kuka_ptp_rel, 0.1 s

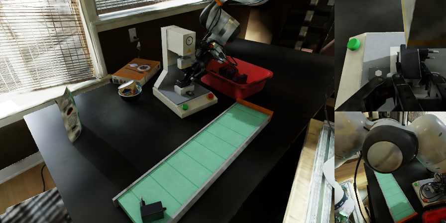R joints -30 55 -5 -80 55 107 47, 640 -220 101, 25 72 -65, 94 -34 -1, 28. Camera 191 502 535, 51 -63 -59, -80 -60 -4

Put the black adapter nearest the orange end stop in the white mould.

GRIP(0.4)
